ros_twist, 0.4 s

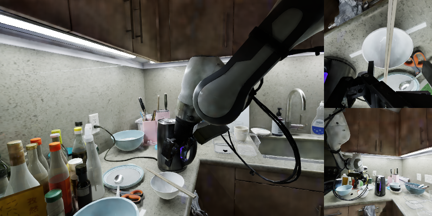R 558 137 163, 32 5 -94, -13 99 1, 74. Camera 173 464 419, 80 -58 -15, -59 -81 -4

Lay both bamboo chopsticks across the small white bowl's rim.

twist: {linear: {x: -0.010, y: -0.002, z: 0.033}, angular: {x: 0.01, y: 0.00, z: 0.00}}
gripper: {position: 0.088}
